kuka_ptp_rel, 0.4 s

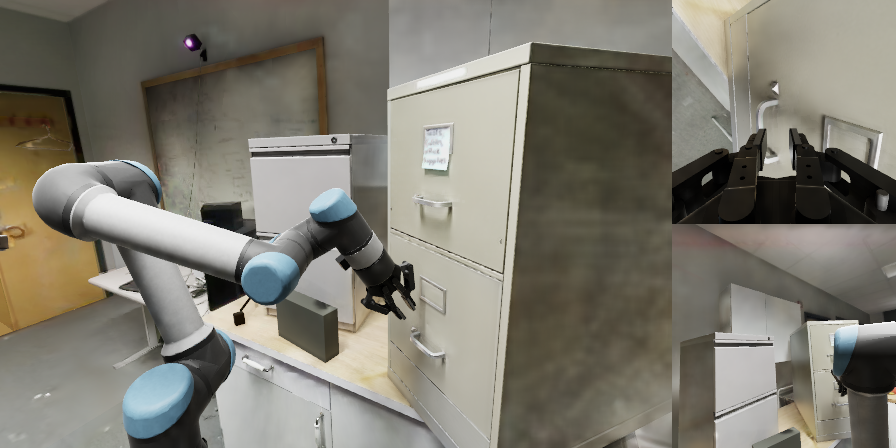R joints -246 -108 125 -137 -74 -116, 367 -325 306, 45 -32 -83, 68 -49 55, 22. Camera -263 -572 650, 82 53 -23, 54 -84 -4

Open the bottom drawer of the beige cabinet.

PTP_REL {A1 -2.67, A2 1.86, A3 1.03, A4 -0.55, A5 2.94, A6 -2.90}
GRIP(22.1)
